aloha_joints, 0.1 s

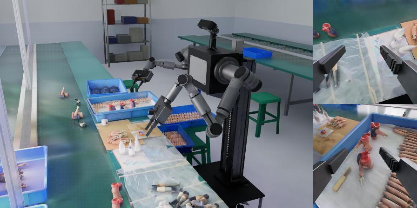R joints 64 -34 -49 -88 108 72 -60, 338 -552 175, 64 50 -58, 56 -82 -8, 58. L joints -128 -74 123 -123 -26 112 -32, 517 313 229, 52 -15 -84, -25 -97 1, 62. Camera 943 1614 869, -32 -88 -34, -94 34 0
[-2.235, -1.286, 2.148, -2.138, -0.454, 1.947, -0.566, 0.67, 1.115, -0.585, -0.851, -1.527, 1.894, 1.264, -1.049, 0.63]

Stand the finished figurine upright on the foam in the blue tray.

done
